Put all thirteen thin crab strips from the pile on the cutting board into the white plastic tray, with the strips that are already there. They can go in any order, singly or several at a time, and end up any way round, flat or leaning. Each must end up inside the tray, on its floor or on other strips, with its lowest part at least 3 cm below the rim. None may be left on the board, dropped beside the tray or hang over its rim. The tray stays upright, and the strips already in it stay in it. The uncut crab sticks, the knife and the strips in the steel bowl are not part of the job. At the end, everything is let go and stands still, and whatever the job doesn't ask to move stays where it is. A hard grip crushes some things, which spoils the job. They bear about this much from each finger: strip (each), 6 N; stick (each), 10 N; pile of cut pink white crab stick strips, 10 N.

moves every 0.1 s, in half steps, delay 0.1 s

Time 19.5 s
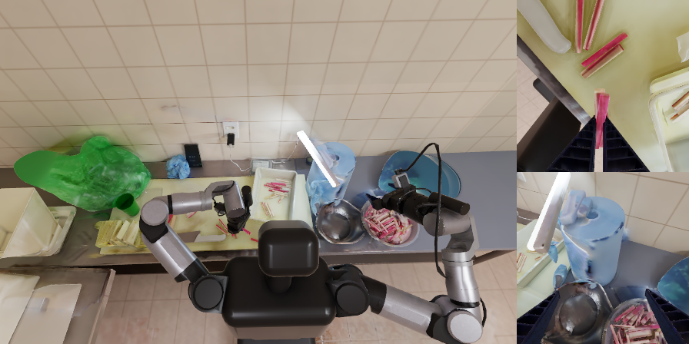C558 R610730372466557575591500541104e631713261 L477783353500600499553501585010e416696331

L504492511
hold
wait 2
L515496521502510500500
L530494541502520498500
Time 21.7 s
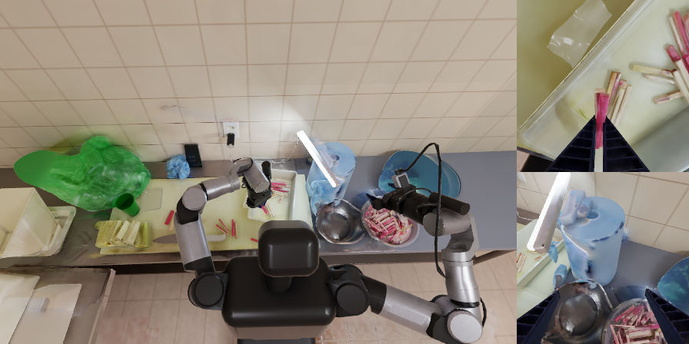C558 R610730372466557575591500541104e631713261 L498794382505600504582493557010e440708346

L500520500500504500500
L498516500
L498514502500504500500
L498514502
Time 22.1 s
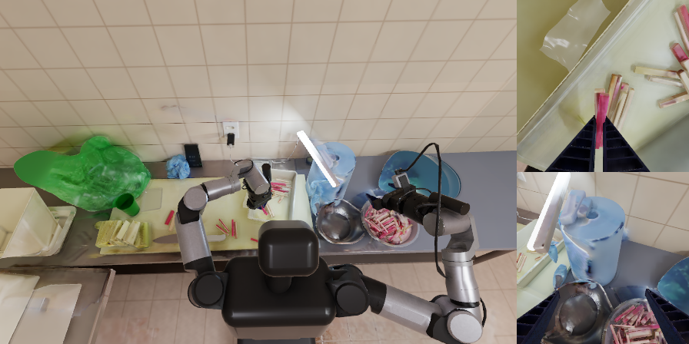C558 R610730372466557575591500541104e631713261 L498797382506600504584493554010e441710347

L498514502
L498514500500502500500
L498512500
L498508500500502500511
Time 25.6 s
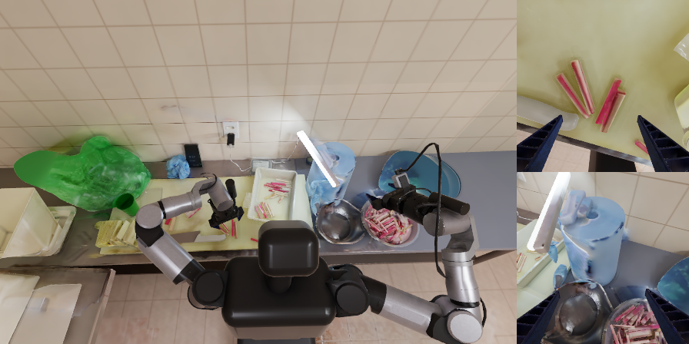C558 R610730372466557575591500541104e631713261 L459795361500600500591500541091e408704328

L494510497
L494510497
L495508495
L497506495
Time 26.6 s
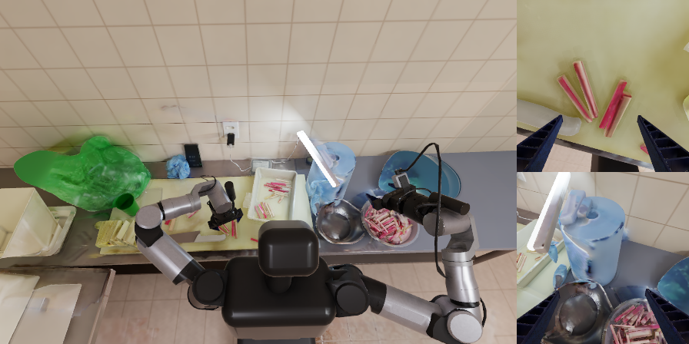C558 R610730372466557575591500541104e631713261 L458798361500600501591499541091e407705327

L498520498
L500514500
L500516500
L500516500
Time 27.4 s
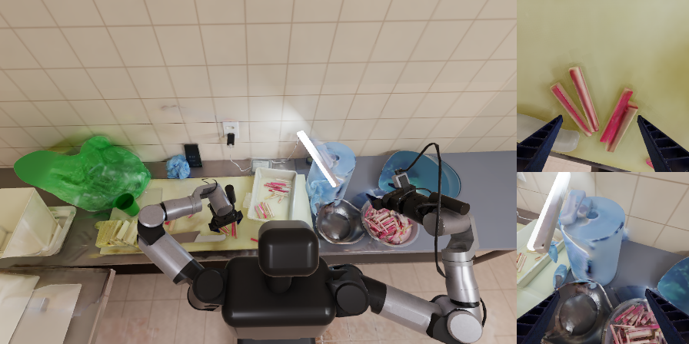C558 R610730372466557575591500541104e631713261 L458804360500600500591500541091e408707329

L500510500
L500506500
L500504500500502500460
L500502500500502500460
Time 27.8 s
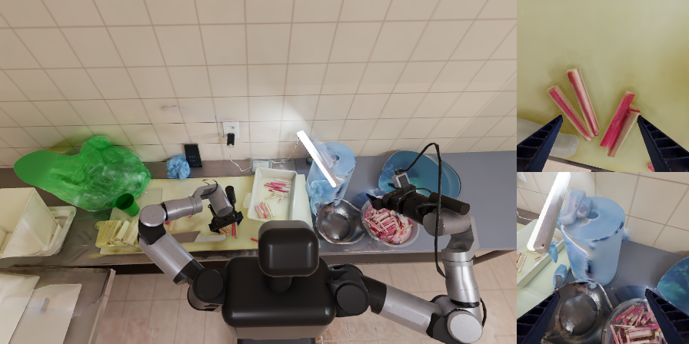C558 R610730372466557575591500541104e631713261 L458806360500600500591500541078e408708329

L502500500500500500461
L502500500500500500480
L502500500500500500492
hold
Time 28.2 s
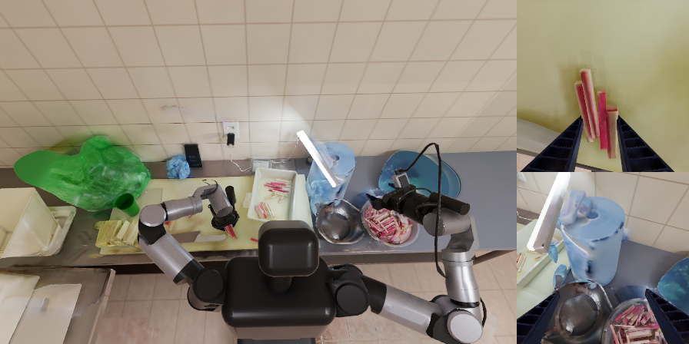C558 R610730372466557575591500541104e631713261 L458806360500600500591500541040e408708329

hold
hold
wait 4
L500500500500500500494
L500500500500500500494
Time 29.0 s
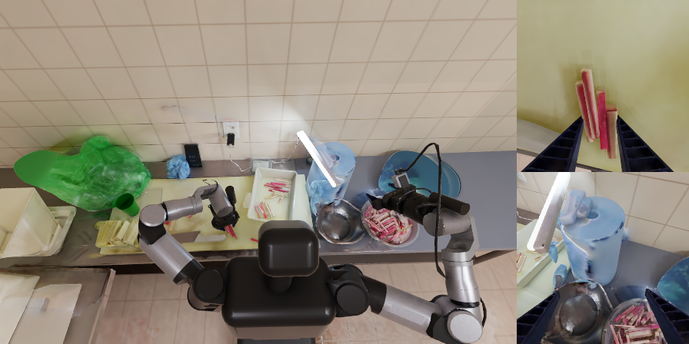C558 R610730372466557575591500541104e631713261 L458806360500600500591500541037e408708329

hold
hold
hold
hold
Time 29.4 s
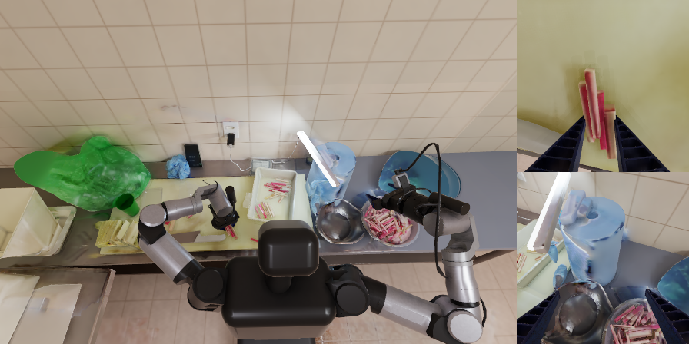C558 R610730372466557575591500541104e631713261 L458806360500600500591500541035e408708329

L500484500500496498500
L502470500503492494500
L511442510505490493500
L520424513505490493500
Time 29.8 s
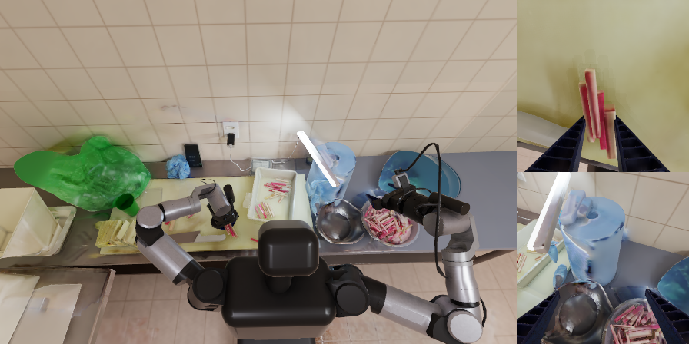C558 R610730372466557575591500541104e631713261 L458801360502600501590497544035e407706327

L538418528507490493500
L551422534505490493500
L549440534505490491500
L540456530505490491500
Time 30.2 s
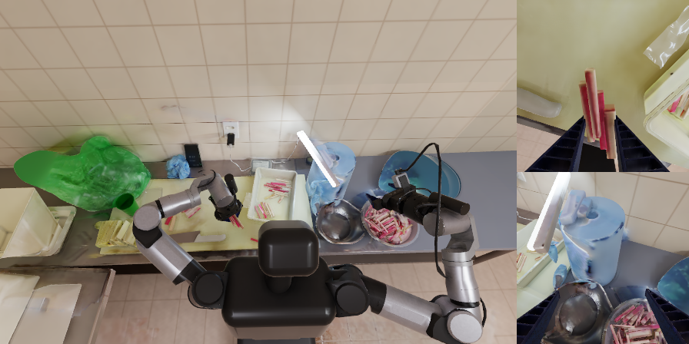C558 R610730372466557575591500541104e631713261 L468784367509599506585490552035e409701327

L522478515503494496500
L507492505
hold
hold
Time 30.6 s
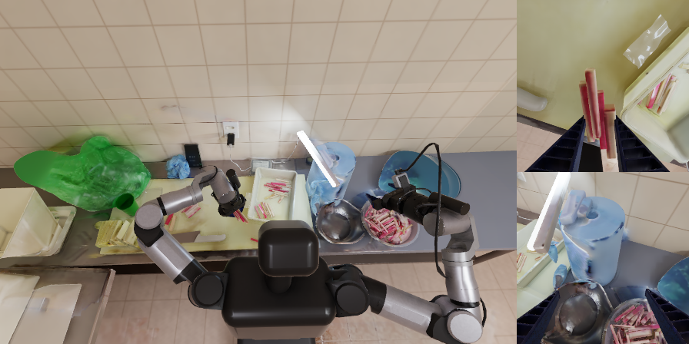C558 R610730372466557575591500541104e631713261 L470782368510599507583488554035e411700329

hold
L520498513503496496500
L542498529505492493500
L555496537505492493500
L559496539503492494500
L558496541503494496500
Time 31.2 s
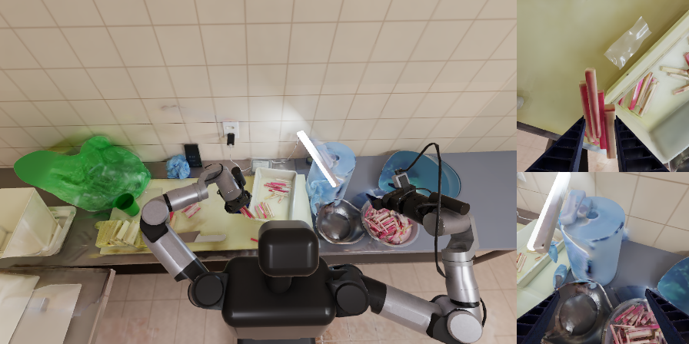C558 R610730372466557575591500541104e631713261 L481781375514599510579483559035e417700333

L556498541503494494500
L558498541505492495500
L558498541505492495500
L561502540503494494500
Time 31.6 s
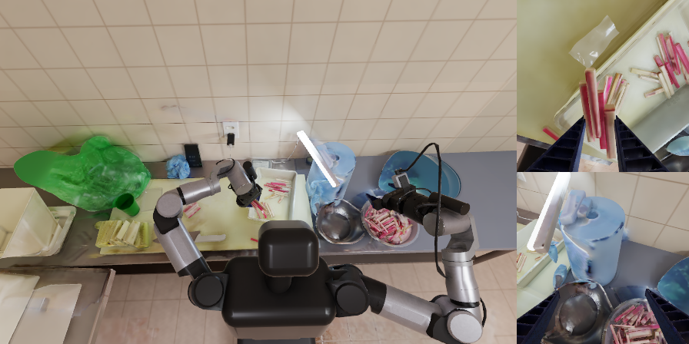C558 R610730372466557575591500541104e631713261 L493781383517598513575479562035e427702340

L558506541503492494500
L558508541503492494500
L551524538505492495500
L542538531505492497500
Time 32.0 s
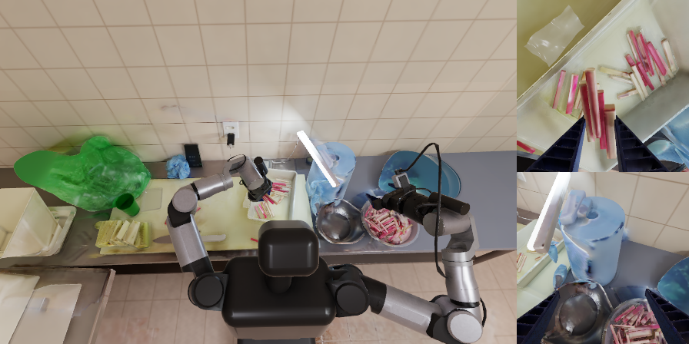C558 R610730372466557575591500541104e631713261 L506784392520596517571474565035e436705344

L531544521500494498500
L522532515501496496500
L509530509501496496500
L502532502500496498500
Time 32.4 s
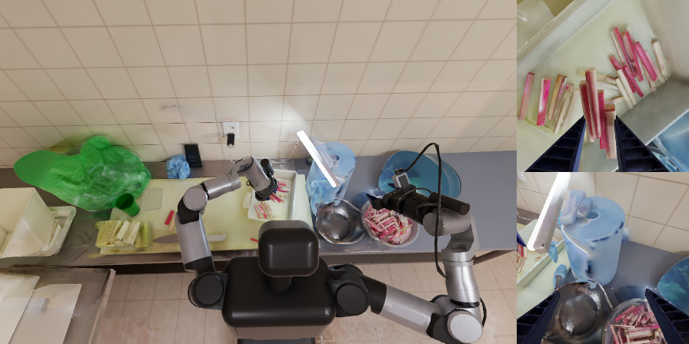C558 R610730372466557575591500541104e631713261 L510790395522596519568472567035e441709347

L500530498500496498500
L502524498
L500520498
L502518500500498500500
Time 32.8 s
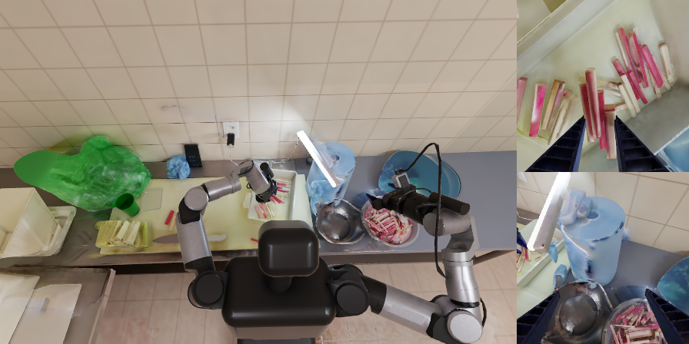C558 R610730372466557575591500541104e631713261 L511795395522595519567470568035e441711347

L500516500
L500514498500498498500
L500512500
L498512500
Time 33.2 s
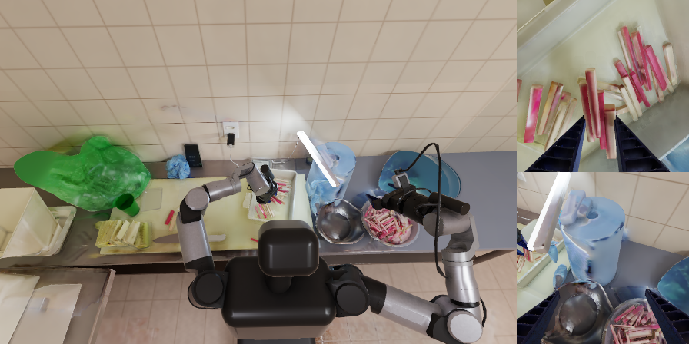C558 R610730372466557575591500541104e631713261 L511797395523595520565470569035e441712347

L498510500
L500508500500498500516
L500504498500498500516
L500504498500500500509
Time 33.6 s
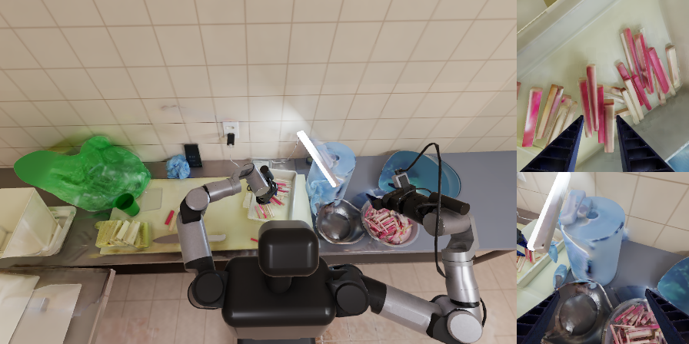C558 R610730372466557575591500541104e631713261 L511799395523595521565469570049e441713347

hold
hold
hold
hold
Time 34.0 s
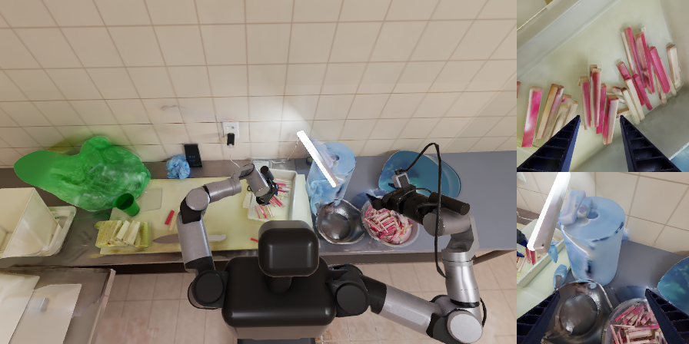C558 R610730372466557575591500541104e631713261 L511799395523595521565469570049e441712347

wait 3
L494482485495494503500
L490462472493488507500
L487442455493486507500
L483434439491484505500
L481444436491488505474
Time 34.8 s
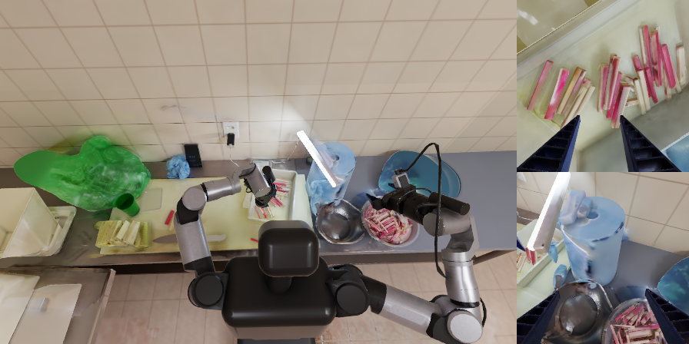C558 R610730372466557575591500541104e631713261 L507790386516597516557478579049e439706345

L483458439493490505474
L484468447495490505485
L484476445495492505500
L481482436493490505500
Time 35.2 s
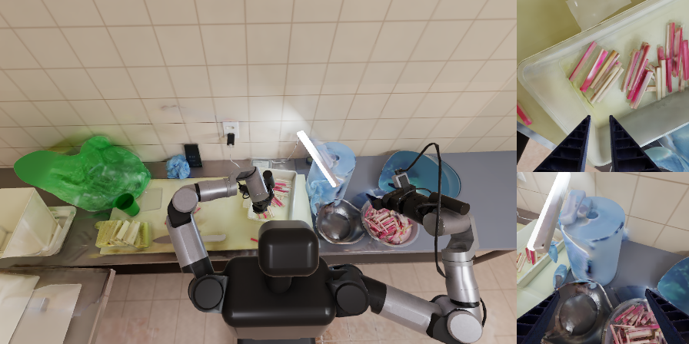C558 R610730372466557575591500541104e631713261 L503783374511599513552484584024e435699342

L481486440493492503500
L480498442493492503500
L479510436493490505500
L481512440493492505500
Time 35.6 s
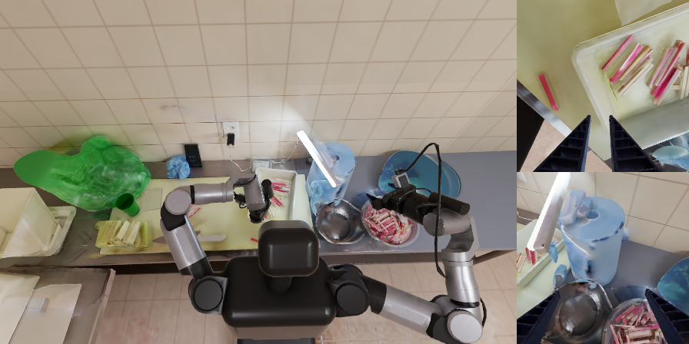C558 R610730372466557575591500541104e631713261 L499783361507599508545490589024e431696340

L482522447495492505500
L483530451495490505500
L485532455493492505500
L490520472495494503500
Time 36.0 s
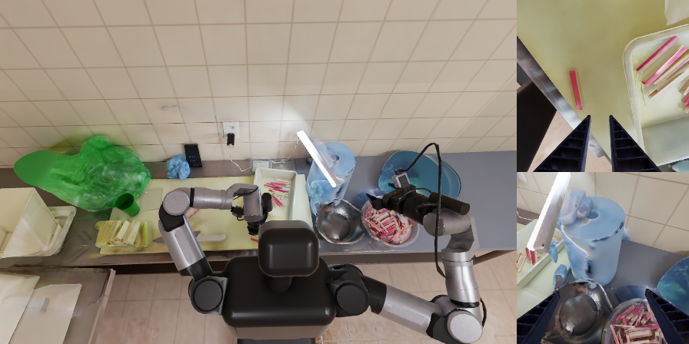C558 R610730372466557575591500541104e631713261 L496788351503600504539495592024e430696339

L493520481497496504500
L495524483498496502500
L495524481496496501500
L494520485496496501500
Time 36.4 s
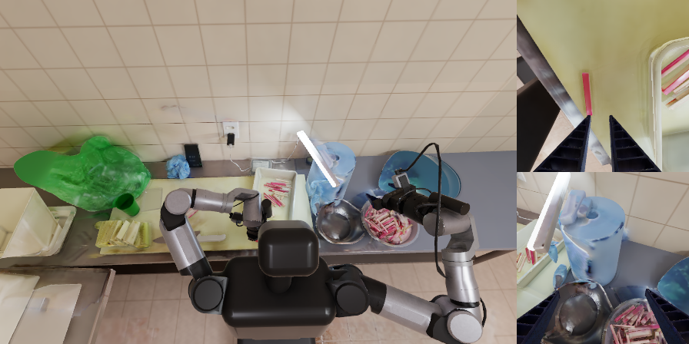C558 R610730372466557575591500541104e631713261 L495792348502600503537497593024e430697340

L498516490
L498512490498498502500
L497510491
L497510493500498502500
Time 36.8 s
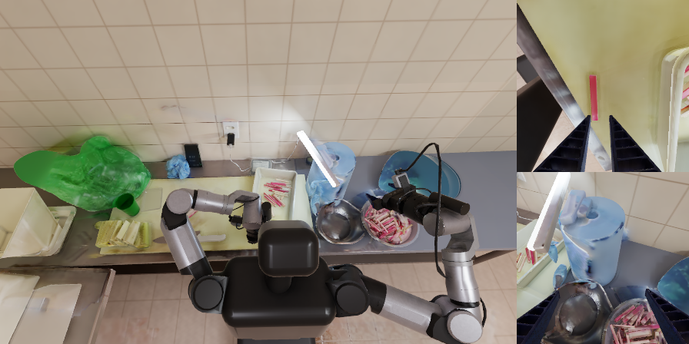C558 R610730372466557575591500541104e631713261 L494796346501600501535499594024e431699341

L499510494
L499508492498498502500
L499508492
L499504496
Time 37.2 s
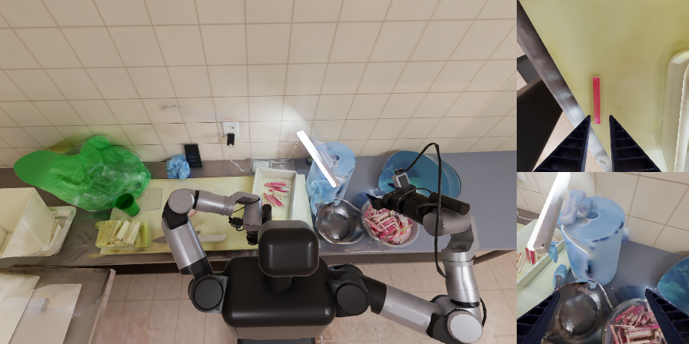C558 R610730372466557575591500541104e631713261 L494797345500600500534500594024e431699341

hold
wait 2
L498512498
L497526495
L497532493
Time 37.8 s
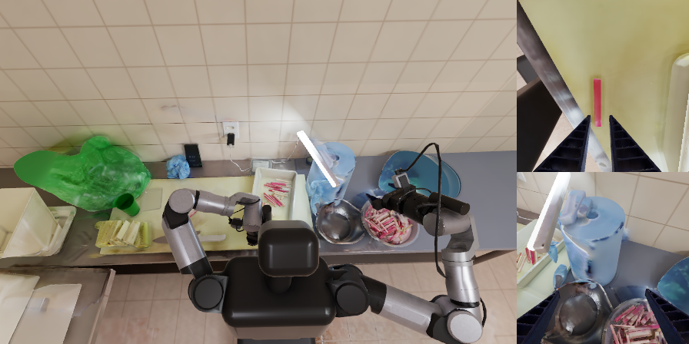C558 R610730372466557575591500541104e631713261 L493800345500600500533500594024e432701342

L499532494
L501526496
L500518498
L500510502500498500485
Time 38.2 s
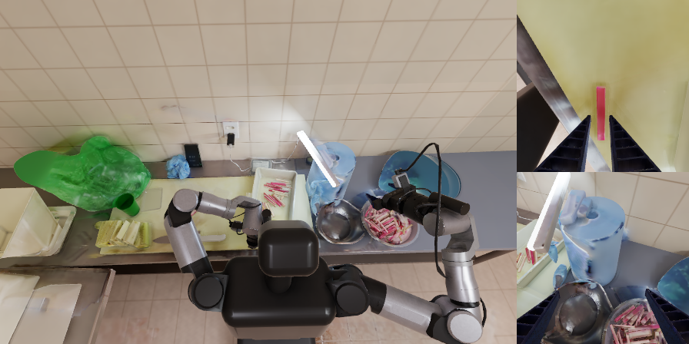C558 R610730372466557575591500541104e631713261 L493805344500600500534500594024e433703343

L500504502500498500485
L502500500500500500492
hold
hold
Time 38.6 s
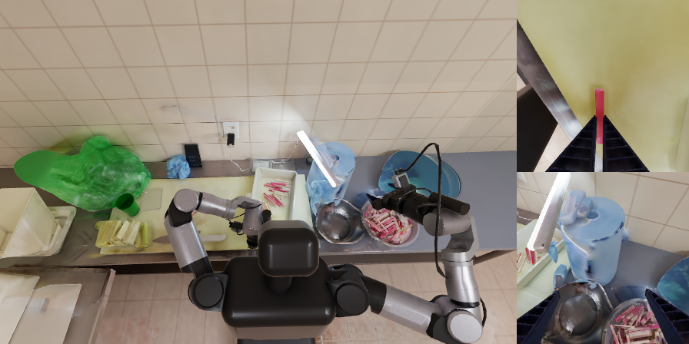C558 R610730372466557575591500541104e631713261 L493806344500600500533500594009e433704343

hold
L500484502
L500468502
L504442517
L506424525
L513418550
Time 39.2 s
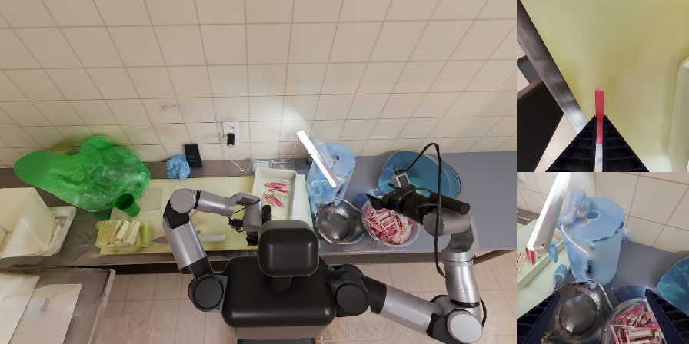C558 R610730372466557575591500541104e631713261 L493795346499600499534501594009e432699341

L516420565
L515438563
L514456553
L508478526
